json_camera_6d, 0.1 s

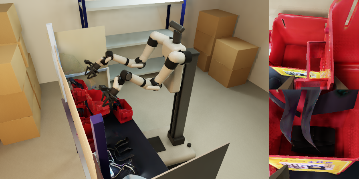R -392 -112 1649, -69 73 2, -50 -49 71, 63. L -211 96 1320, -66 75 4, -51 -48 71, 31. Base. Camera 1124, 0 -83 -56
{"right": {"position": [-0.392, -0.112, 1.649], "rotation": [-0.526, -0.483, -0.700, -0.501, -0.490, 0.713], "gripper": 0.063}, "left": {"position": [-0.211, 0.096, 1.320], "rotation": [-0.556, -0.451, -0.699, -0.509, -0.480, 0.715], "gripper": 0.031}, "base": [0.000, 0.000, 0.000]}

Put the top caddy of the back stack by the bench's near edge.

{"right": {"position": [-0.392, -0.112, 1.649], "rotation": [-0.526, -0.483, -0.700, -0.501, -0.489, 0.714], "gripper": 0.064}, "left": {"position": [-0.211, 0.096, 1.320], "rotation": [-0.556, -0.450, -0.699, -0.509, -0.480, 0.715], "gripper": 0.000}, "base": [0.010, -0.002, -0.005]}
